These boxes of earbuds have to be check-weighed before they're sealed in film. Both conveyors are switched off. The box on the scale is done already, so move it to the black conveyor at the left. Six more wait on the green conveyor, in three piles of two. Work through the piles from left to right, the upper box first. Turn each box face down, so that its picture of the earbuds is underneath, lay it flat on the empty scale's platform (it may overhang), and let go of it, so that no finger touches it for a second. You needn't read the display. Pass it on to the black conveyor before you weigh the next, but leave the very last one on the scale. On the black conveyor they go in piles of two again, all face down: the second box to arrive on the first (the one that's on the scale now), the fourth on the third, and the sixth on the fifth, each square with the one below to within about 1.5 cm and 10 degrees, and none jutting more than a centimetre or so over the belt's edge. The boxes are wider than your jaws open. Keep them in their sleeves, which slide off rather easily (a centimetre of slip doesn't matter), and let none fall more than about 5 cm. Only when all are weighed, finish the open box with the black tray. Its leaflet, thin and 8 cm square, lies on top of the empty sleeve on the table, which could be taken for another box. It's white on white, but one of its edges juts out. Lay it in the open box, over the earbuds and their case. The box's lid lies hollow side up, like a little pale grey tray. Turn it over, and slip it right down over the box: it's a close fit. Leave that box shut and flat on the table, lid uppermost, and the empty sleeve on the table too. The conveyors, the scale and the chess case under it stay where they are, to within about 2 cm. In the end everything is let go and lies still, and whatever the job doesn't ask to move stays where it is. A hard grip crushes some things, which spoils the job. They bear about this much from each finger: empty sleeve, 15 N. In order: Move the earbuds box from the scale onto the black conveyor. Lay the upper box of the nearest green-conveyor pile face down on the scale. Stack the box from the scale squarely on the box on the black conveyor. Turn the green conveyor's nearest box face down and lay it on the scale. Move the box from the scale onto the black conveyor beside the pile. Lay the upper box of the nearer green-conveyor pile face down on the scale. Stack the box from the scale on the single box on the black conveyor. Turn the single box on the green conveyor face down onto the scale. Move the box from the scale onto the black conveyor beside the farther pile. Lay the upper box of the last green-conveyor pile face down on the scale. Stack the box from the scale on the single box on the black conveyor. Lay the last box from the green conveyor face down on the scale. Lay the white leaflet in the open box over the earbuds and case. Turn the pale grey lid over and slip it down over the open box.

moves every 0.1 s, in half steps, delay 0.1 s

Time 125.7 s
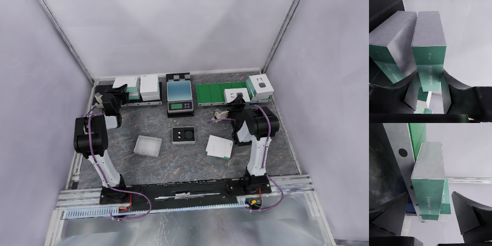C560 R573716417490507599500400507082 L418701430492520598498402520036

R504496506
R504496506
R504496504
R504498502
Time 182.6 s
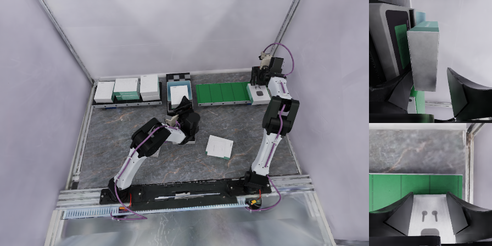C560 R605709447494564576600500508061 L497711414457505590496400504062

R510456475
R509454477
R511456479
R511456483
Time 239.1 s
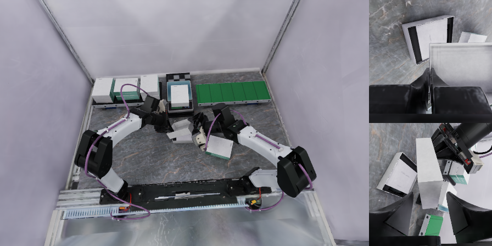C560 R505697365414549513462421548062 L485714369555579527583444495002

R493510510
R498506508
R500506506498504500488
R500506506496502500488
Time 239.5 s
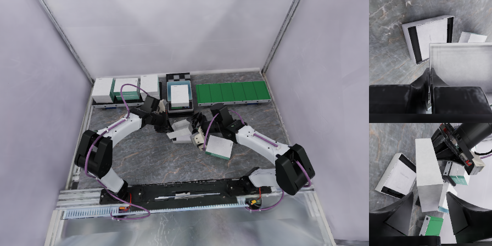C560 R504698365414549513463421548059 L485714369555579527583444495002

R500508506496502500491
R500508504
R502506502
hold
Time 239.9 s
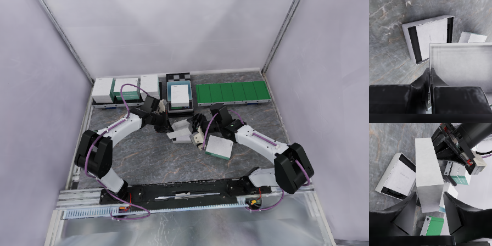C560 R504698366414549513463421549050 L485714369555579527583444495002

hold
hold
hold
hold
R500500500500500500486
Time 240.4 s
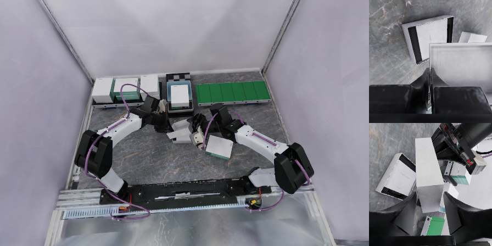C560 R504698366414549513463421550050 L485714369555579527583444495002

R500500500500500500486
R500500500500500500489
hold
hold
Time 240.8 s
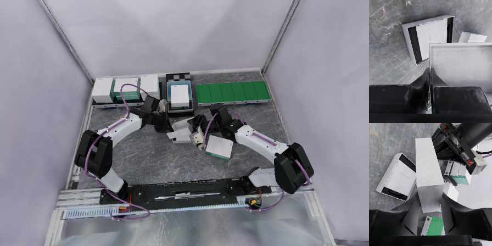C560 R504698366414549513463422550037 L485714369555579527583444495002

hold
R500500500500500500463
R500500500500500500463
R498498500502500500468
R498498500502500500468
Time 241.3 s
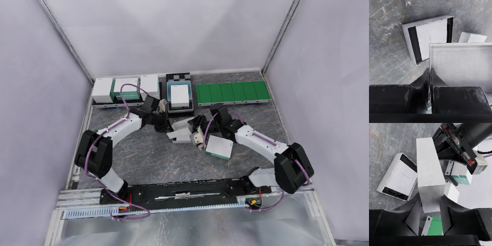C560 R504699366414549513463422550032 L485714369555579527583444495002

R500498502502500500468
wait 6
L500500498500500500529
L500502498500500500529
L500500498500500500524
hold
L487482491
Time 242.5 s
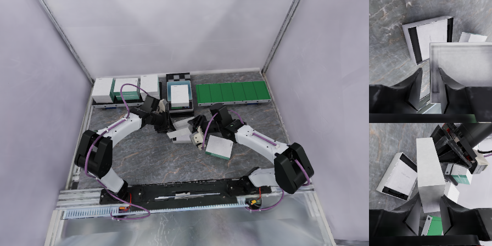C560 R504699366414550513463422550032 L485714369555579527583444495029

L473464482
L455452479502506500500
L440442474506510500500
L420448493512516499500
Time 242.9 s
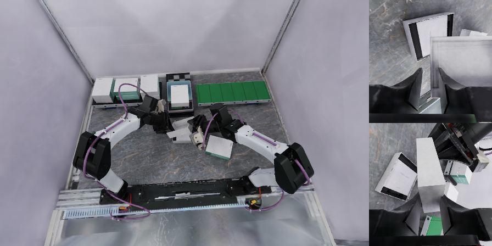C560 R504698366414549514463421549032 L482712367556579526583444494029

R500504496 L411460506518522499500
R502506496 L425472511516524501500
R502506498 L448490503522530503500
R508510499496502496470 L460506499525534510500
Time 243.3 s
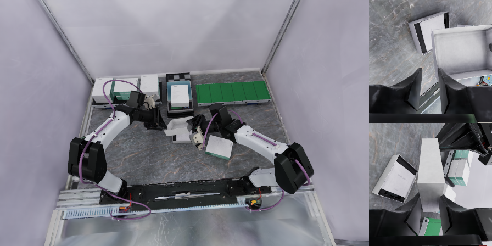C560 R502697366412546513464419547030 L474704369564572525577439480030

R510514499454526501470 L464516502531536512500
R512516499411548506470 L466520506535536512500
R512514501375568510490 L465524508537536512500
R512512501355580515490 L466530506535536512500
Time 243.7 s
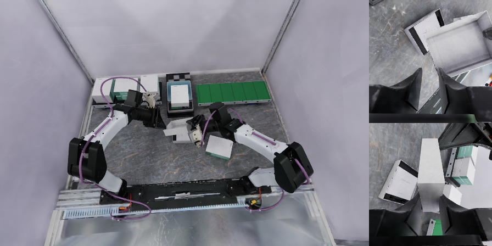C560 R502697365412547511470429563030 L474703370570567524570442459030

R514508503347588516490 L468534502533538512500
R518506503345592516490 L472540494529538510500
R512500505345594518490 L481542487526542508505
R504504492340590520490 L491536485526544504505
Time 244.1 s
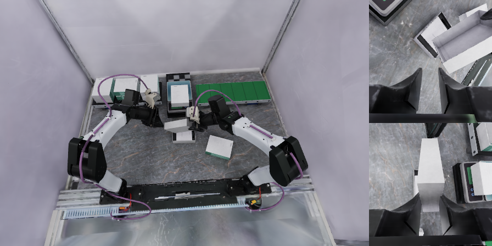C560 R503698367414548514506483598030 L471704373572565526563455437030

R501508482336586522490 L495530490528546500505
R499506482336586524490 L497526490528546498500
R499512488368566528490 L497526488528546498500
R496518496400548532490 L499526488528546498500
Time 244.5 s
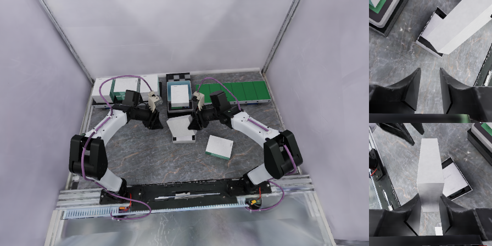C560 R505700368416551516547556568030 L471707373576561520546469417035

R498528502424526533490 L499524486528546496500
R498542504434510534490 L499524486526546496500
R498542506440500534490 L501526486526542496500
R498538504444494535490 L503530488524542496500
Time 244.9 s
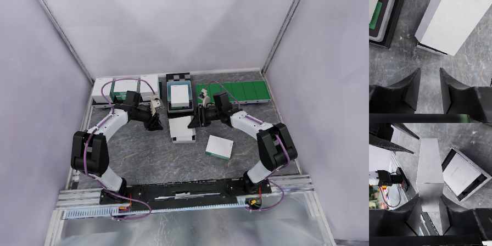C560 R505706371411544512545580540030 L471710373580558512528482405035

R498530496446492535490 L511538489522538495500
R499526492448490535490 L515552487518534495500
R499512488462492528490 L513542485512524495500
R501512486473492522490 L513542485510520495505
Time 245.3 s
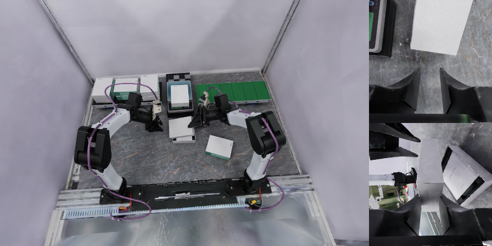C560 R505713374406534503534592520030 L472715374582557507513494401035

R503514484481492517490 L515540481508518495505
R503520486485492513490 L519542481506518496500
R507528486483494509490 L517544477502516496500
R507520484486496507490 L511532479500512496500
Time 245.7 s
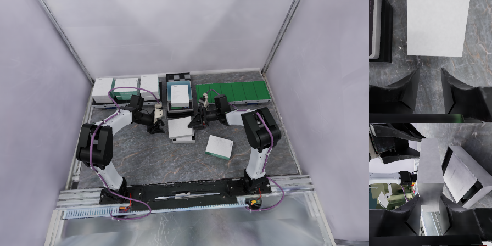C560 R504714374404529500529594517030 L474719374583556505506500400039

R507516482488496507490 L507522478498508496500
R507518482488496507490 L503514478496504496500
R505524482486496507490 L503512478492504498500
R507528480484496505490 L502512476490504497500
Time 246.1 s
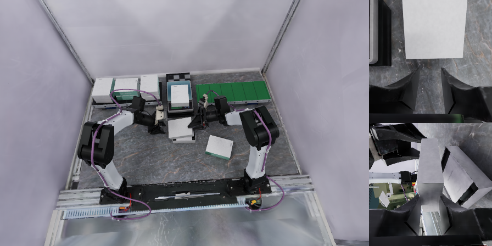C560 R504716375404527499527595516030 L475721375583556505503503400039

R507526480484496505490 L504512476490504497500
R507518480486496505490 L502512476490502497500
R507512480488496505490 L501512478490502499500
R507510480488496503490 L499508484492500499500
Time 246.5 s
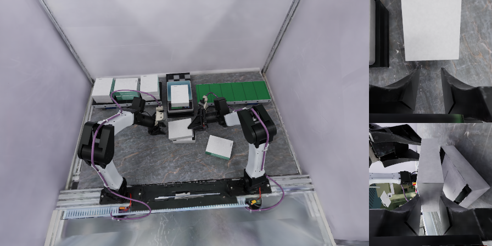C560 R504719375404526499526596514030 L475722373584555502502501400039

R507508480488496503490 L500502494
R507508480488496503490
R507508480488496503490
R507508482490496501490
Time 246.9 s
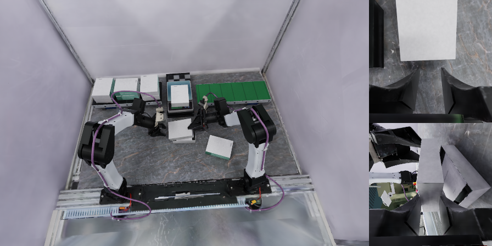C560 R504719374403526498525596513030 L475722372584554501502499400039

R505506486492498501490
R502502492
R502500496
hold
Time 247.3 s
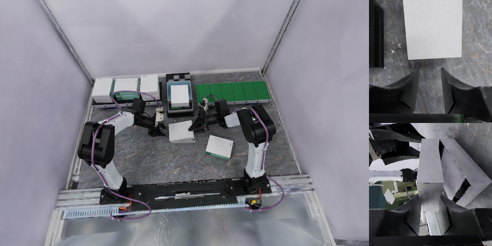C560 R505720372403525496524597510030 L475722372584554501502499400039

hold
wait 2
R502504502502502504490
R504510502501502508490
R506516502501504510490
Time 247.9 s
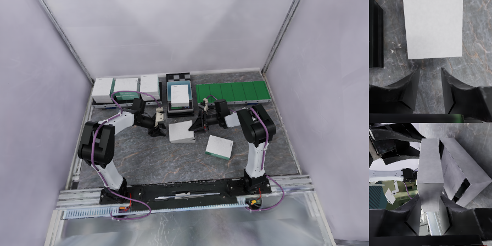C560 R505720372403523496523597509030 L475722372584554501502499400039

R506518500501504512490
R504510502503502510490
R502506504505502510490
R504508504503504510490
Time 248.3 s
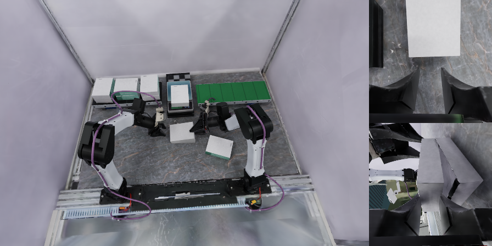C560 R506723372402519497519598508030 L475722372584554501502499400039

R504508502503504510490
R502504502504502506490
hold
hold
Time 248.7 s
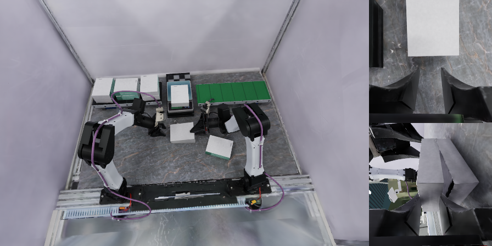C560 R507724372401515498515599509030 L475722372584554501502499400039

hold
hold
hold
hold
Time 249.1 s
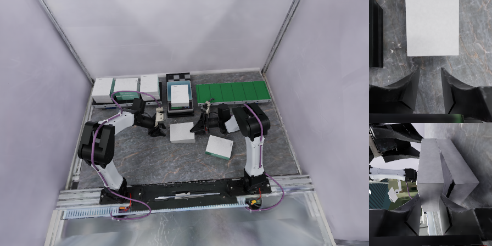C560 R507724372401515498514599509030 L475722372584554501502499400039

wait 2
R500500504
R500500506
R499500508
R499500510
R499500512
R499500514
R499500514
R497500512
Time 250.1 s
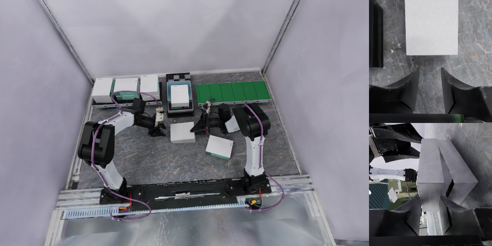C560 R507724373401515498514599509030 L475722372584554501502499400039

R497500512
R497500510
R497500510
R497500510
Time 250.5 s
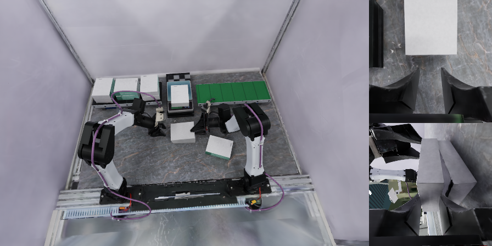C560 R507724373401515498515599509030 L475722372584554501502499400039

R498500506
R498500506
R498498504
hold
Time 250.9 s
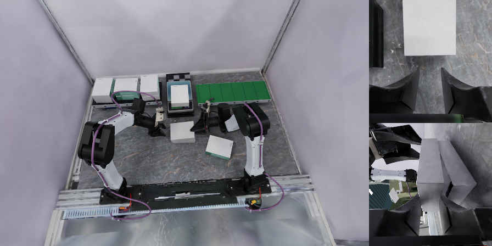C560 R507724374401515498515599508030 L475722372584554501502499400039

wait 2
R500502502500502500490 L504508500
R500502502496504500490 L508514501
R500504502492504499490 L512520501
R500504502490506499490 L516524499
R500506502486506499490 L518524501
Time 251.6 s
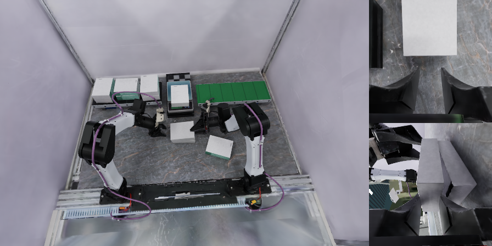C560 R507724374401515498515599507030 L476725372584554501502499400039

R500506502486506499490 L518524503
R500506502488506499490 L518524505
R500504500488506499490 L516524505
R500504500490504499490 L512518505
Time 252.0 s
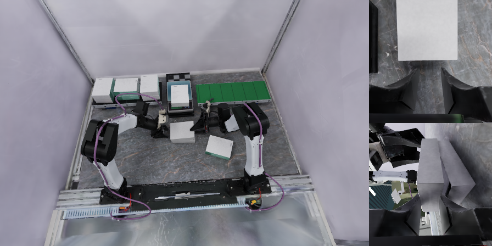C560 R507724374401514498514599505030 L478728372584554501502499400039

R504506498490504499490 L510516505
R506506498492504499490 L510514505
R508506499492504499490 L512516503502500502500
R512506497494504500490 L510514501
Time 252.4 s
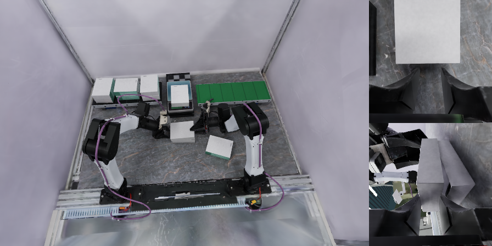C560 R507724374401514499514599503030 L480730372584554501502499400039

R514508497494504502490 L506510500
R514508495494502502490 L504504502
R512508493494502502490 L502504502
R510506493
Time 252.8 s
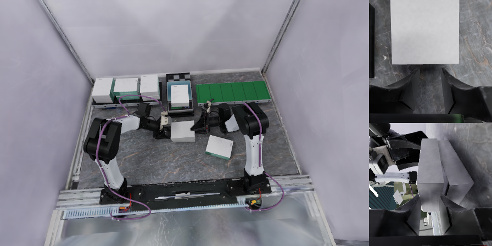C560 R508724375401514499514599502030 L480731372584554501501500400039

R508504493
R508504493
R508504493
R506504492
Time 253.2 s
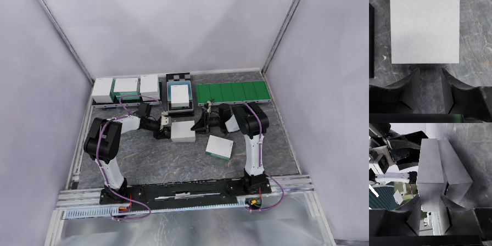C560 R508725375401513500513599502030 L481731372584554501502500400039

R502504492
R500502494
R500502494
R500502496
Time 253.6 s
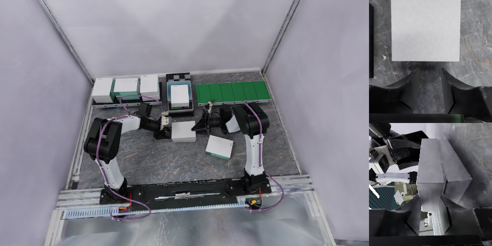C560 R509725375401513501513599502030 L481731372584555501502500400039

R500502496
R500502496
R500502496
R500502496
R500502496
R500502496
R500502496
R500502496
R500502496
R500502496
R500502496
R500502496
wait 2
L506498502
L512498505
L516496505
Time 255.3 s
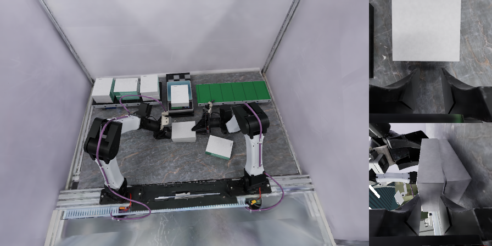C560 R509725375401513501513599501030 L481731372584555501502499400039

L517494509500502498500
L519492513
L519490519
L517486519
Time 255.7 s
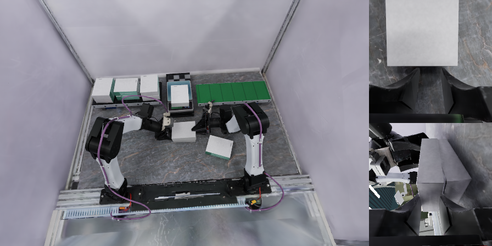C560 R509725375401513501513599501030 L483733371584555499501497400039

L513482521506500498500
R500500498 L509482521506500498500
R502498498 L507482520506500498500
R504496498500498500514 L507484518
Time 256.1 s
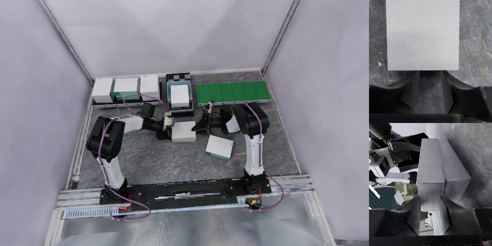C560 R509725374401513501513599501030 L484733371584555499500497400039

R504496498500498500507 L507486514
R516496499500498500506 L507488512
R526498504 L507492508
R534496504 L508494506
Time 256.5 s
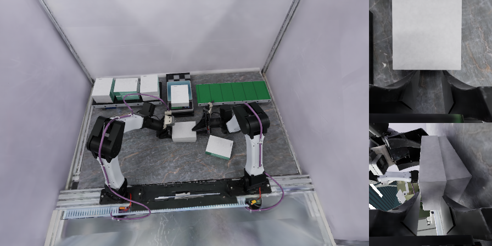C560 R510725373401513498513599497035 L484731373584554500500499400040

R536496508508502499500 L506498502
R529494510510504499500
R525494512512504499500
R521492513516504499500
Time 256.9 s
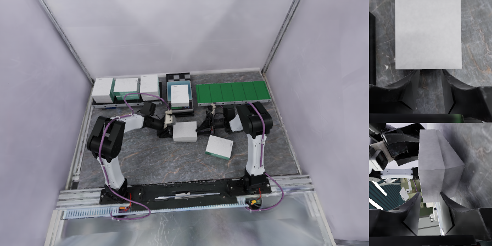C560 R515726373401513497513599492035 L485731373584554499500499400040

R519490515518504499500
R519484517522502499500 L502498500
R513480519524502502500
R507476520526502502500 L504498500
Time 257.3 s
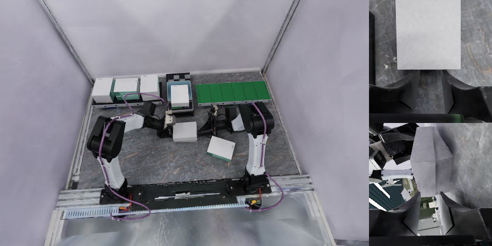C560 R518728372401514498514598489035 L485731373584555500500499400040

R500474524526502502500 L504498500
R500474524526502500500 L504498500
R500474524526502500500 L504498498
R500474524524502502500
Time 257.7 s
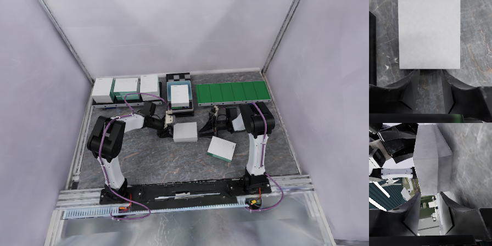C560 R518727371401514497514599490035 L486731374584554500500500400040

R498476526524502502500
R498482524520502501500
R497488520516502501500
R499494514510502499500
